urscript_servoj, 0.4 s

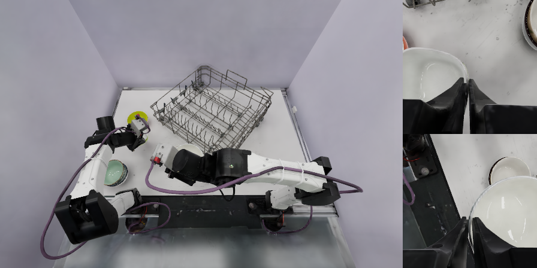R joints 83 89 96 -52 13 7, 75 86 281, 30 65 -70, 94 -34 8, 4. L joints 15 65 48 -41 41 54, 272 284 153, 55 -53 -65, -75 -65 -10, 3. Camera -111 10 853, 51 0 -86, 0 -100 0
servoj([1.4572, 1.5609, 1.6792, -0.9157, 0.2224, 0.1192]) # right
rq_move(244) # right
servoj([0.2554, 1.1308, 0.8386, -0.7192, 0.7100, 0.9397]) # left
rq_move(247) # left

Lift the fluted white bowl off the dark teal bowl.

servoj([1.5436, 1.4585, 1.7959, -1.1684, 0.3526, 0.2536]) # right
rq_move(255) # right
servoj([0.0908, 0.9532, 0.6392, -0.6510, 0.5865, 0.8662]) # left
rq_move(255) # left
